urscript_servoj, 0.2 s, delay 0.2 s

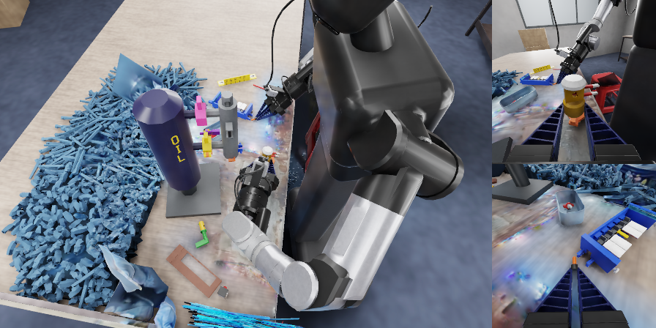R joints 43 -51 16 -107 -9 -15 -72, 190 -312 9, 79 30 -53, 36 -93 0, 11. L joints -38 51 -70 -90 -28 -53 37, 189 -25 125, -32 -94 -14, -94 33 -7, 34. Camera 278 469 887, -3 -53 -85, -100 5 0
servoj([0.7509, -0.8862, 0.2759, -1.8728, -0.1649, -0.2579, -1.2615]) # right
rq_move(228) # right
servoj([-0.6643, 0.8914, -1.2192, -1.5720, -0.4806, -0.9167, 0.6407]) # left
rq_move(170) # left

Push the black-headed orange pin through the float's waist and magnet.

rq_move(255) # right
servoj([-0.6921, 0.8871, -1.2372, -1.5595, -0.4913, -0.9323, 0.6157]) # left
rq_move(255) # left
